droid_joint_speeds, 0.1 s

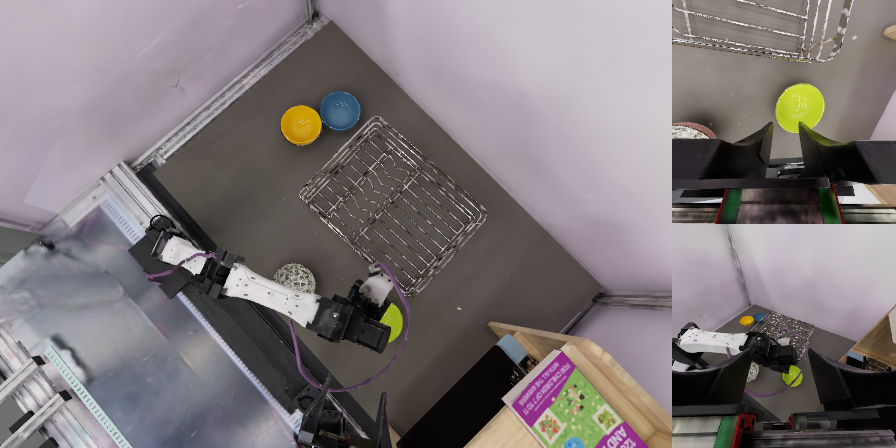R joints 43 37 84 -47 13 -1, 155 -216 473, 86 52 0, 52 -86 0, 89. L joints -65 138 136 -67 -26 -74, 268 -165 121, 52 -10 -85, 17 -96 22, 38. Camera 238 -79 1199, 11 11 -99, 73 -68 0

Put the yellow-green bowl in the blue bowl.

[0.00, 0.00, 0.00, 0.00, 0.00, 0.00, 0.00, -0.01, -0.01, -0.01, -0.02, -0.02, -0.02, 0.56]
